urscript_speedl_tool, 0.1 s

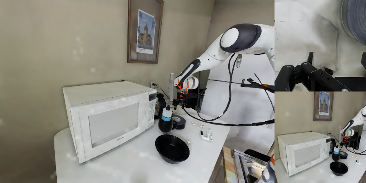R 406 409 844, -1 100 0, -93 -1 -36, 85. Camera 495, 1 29 96, 100 -4 0

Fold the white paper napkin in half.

speedl(in_tool([0.001, 0.026, 0.100, 0.00, -0.01, -0.03]), a=5)
rq_move(128)
